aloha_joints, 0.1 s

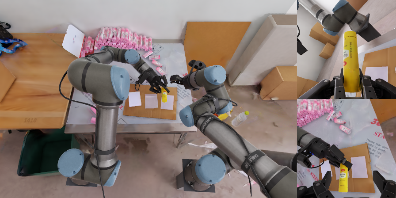R joints -57 -67 -135 -36 93 45, 422 -178 228, 43 30 -85, -12 -92 -38, 88. L joints -99 -128 -86 -114 35 -153, 442 -123 109, -64 -71 -30, -28 58 -77, 29. Camera -140 -20 1037, 50 0 -87, 4 -100 2
[-1.732, -2.239, -1.502, -1.992, 0.613, -2.662, 0.33, -0.994, -1.174, -2.358, -0.635, 1.616, 0.787, 1.00]

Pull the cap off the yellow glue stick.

[-1.732, -2.239, -1.502, -1.992, 0.613, -2.662, 0.00, -0.920, -1.235, -2.458, -0.460, 1.655, 0.922, 1.00]
